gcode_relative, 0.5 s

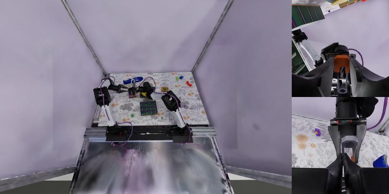R 375 192 176, 7 100 5, 94 -9 33, 2. L 402 225 134, 8 -88 -48, 93 -10 34, 24. Camera -169 10 958, 50 2 -86, 0 -100 -2

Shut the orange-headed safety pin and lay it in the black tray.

T1 G91 G1 X2.7 Y2.4 Z0.4 A6.2 B-4.6 C2.5 S0.0
T2 G91 G1 X-0.1 Y-0.1 Z0.0 A0.0 B0.0 C0.0 S0.0
